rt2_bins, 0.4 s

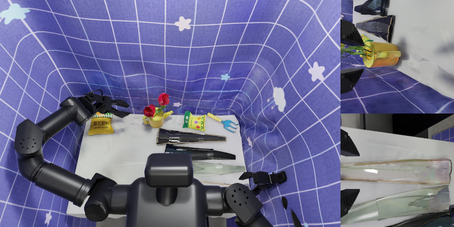R 112 -393 101, 1 48 -88, 100 -2 0, 62. L 507 229 212, 20 -68 -70, 97 21 7, 43. Camera -101 -5 1235, 50 -1 -87, 0 -100 1

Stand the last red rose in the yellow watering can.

1 128 128 128 128 128 128 108 128 128 128 128 128 128 150
